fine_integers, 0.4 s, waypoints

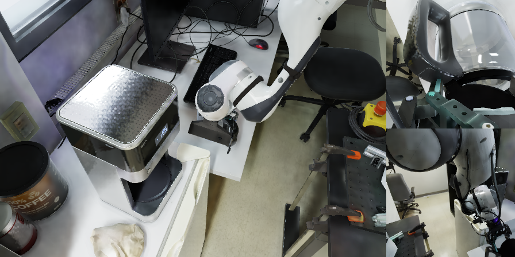R 577 -177 24, 4 -60 -80, 100 -4 8, 87. Camera 463 524 787, 18 -61 -77, -96 -29 0
57674,-17664,2449,18919,17713,-5488,8726

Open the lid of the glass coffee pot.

56929,-17535,3343,19018,17851,-5522,8717
